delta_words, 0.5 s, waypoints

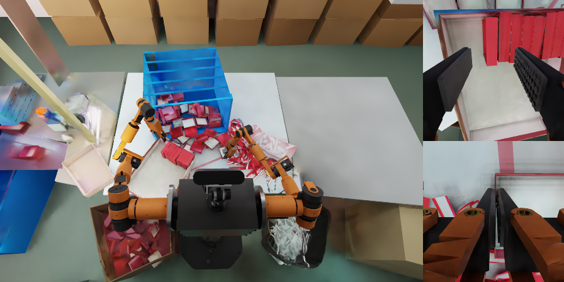R 136 1482 642, -17 98 -4, -31 -1 95, 1. L -283 1214 645, 13 99 -8, 84 -16 -52, 43. Camera 1507, 2 89 46, 100 -2 0

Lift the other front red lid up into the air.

R right 8 up 11 near 24 tipaway 0 close 1 L down 2 near 1 tipaway 0 open 1
